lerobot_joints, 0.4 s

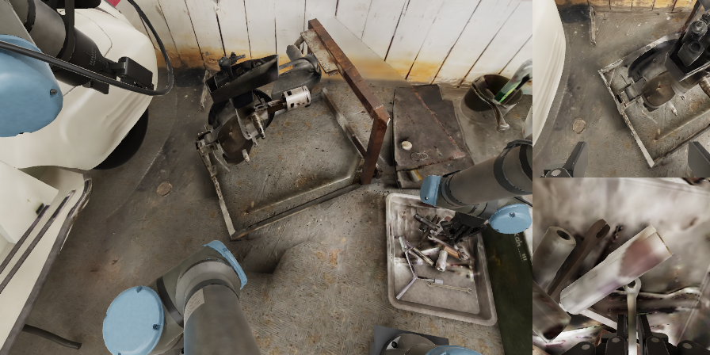R joints -99 -131 -121 -36 85 -18, 388 -501 26, -29 -5 -96, 16 -99 0, 13. L joints -45 -54 -110 -86 72 40, 372 346 603, 46 -1 -89, 3 -100 2, 88. Camera 33 4 944, 48 14 -87, 17 -98 -7
{"right_j1.pos": -99.1, "right_j2.pos": -130.9, "right_j3.pos": -120.9, "right_j4.pos": -35.9, "right_j5.pos": 85.0, "right_j6.pos": -17.7, "right_grip.pos": 15, "left_j1.pos": -44.8, "left_j2.pos": -54.4, "left_j3.pos": -110.1, "left_j4.pos": -86.3, "left_j5.pos": 72.0, "left_j6.pos": 40.1, "left_grip.pos": 100}

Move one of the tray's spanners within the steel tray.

{"right_j1.pos": -99.1, "right_j2.pos": -128.5, "right_j3.pos": -121.5, "right_j4.pos": -37.6, "right_j5.pos": 85.1, "right_j6.pos": -17.7, "right_grip.pos": 0, "left_j1.pos": -44.8, "left_j2.pos": -54.4, "left_j3.pos": -110.1, "left_j4.pos": -86.3, "left_j5.pos": 72.0, "left_j6.pos": 40.1, "left_grip.pos": 100}
